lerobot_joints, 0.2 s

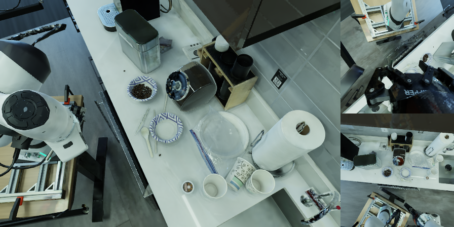R joints -11 -39 -16 -137 2 88 -8, 273 -116 315, -12 27 -96, 28 93 23, 84. Camera 544 -410 988, 3 46 -89, 100 -6 0
{"j1.pos": -10.9, "j2.pos": -39.3, "j3.pos": -16.1, "j4.pos": -137.2, "j5.pos": 1.9, "j6.pos": 88.2, "j7.pos": -8.3, "grip.pos": 100}

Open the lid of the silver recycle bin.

{"j1.pos": -9.6, "j2.pos": -47.3, "j3.pos": -10.9, "j4.pos": -142.9, "j5.pos": 3.3, "j6.pos": 91.6, "j7.pos": -4.7, "grip.pos": 100}
